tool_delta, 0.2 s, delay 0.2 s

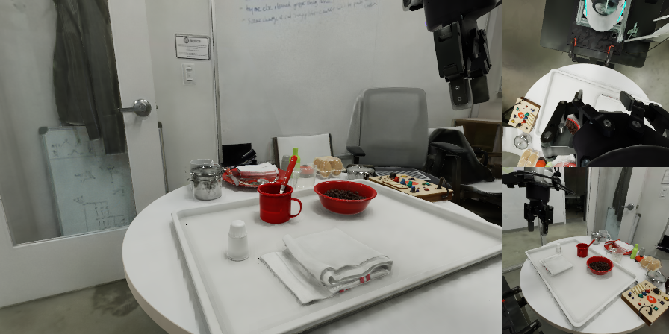R 308 15 390, 21 97 -15, -77 7 -64, 77. Camera 311, 0 25 97, 100 1 0

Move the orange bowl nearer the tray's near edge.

R442445527483492508495
